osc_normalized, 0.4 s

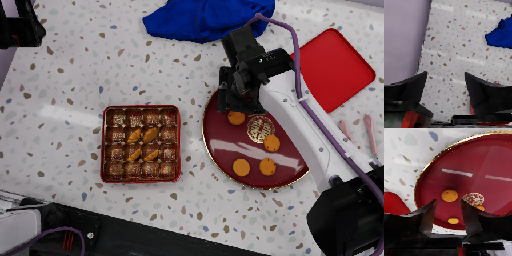R 364 -51 43, 17 4 -98, 17 -99 -1, 59. L 371 416 219, 68 15 -72, 22 -98 0, 89. Camera 145 19 735, 21 4 -98, 22 -97 1

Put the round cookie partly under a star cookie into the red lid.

[-0.003, -0.002, -0.001, -0.002, 0.003, 0.003, -0.34, 0.000, 0.000, 0.000, 0.000, 0.000, 0.000, -1.00]
